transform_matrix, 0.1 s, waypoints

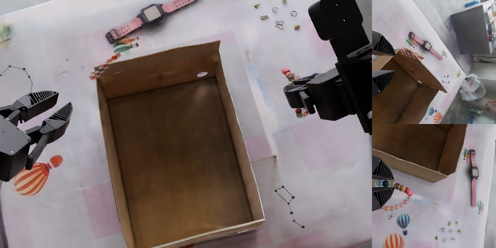R 377 -184 225, 40 21 -89, 25 -96 -11, 10. L 451 171 247, 48 -65 -59, -80 -59 0, 22. Camera 156 61 966, 28 -9 -96, -29 -96 0
right matrix: 0.882 0.253 0.396 0.377 0.182 -0.961 0.209 -0.184 0.434 -0.113 -0.894 0.225; gripper: 0.010
left matrix: 0.353 -0.804 0.478 0.451 -0.471 -0.594 -0.652 0.171 0.809 0.004 -0.588 0.247; gripper: 0.022

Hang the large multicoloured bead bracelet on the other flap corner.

right matrix: 0.882 0.246 0.402 0.402 0.170 -0.962 0.214 -0.171 0.440 -0.121 -0.890 0.225; gripper: 0.003
left matrix: 0.354 -0.804 0.479 0.451 -0.472 -0.595 -0.651 0.170 0.808 0.004 -0.589 0.247; gripper: 0.023
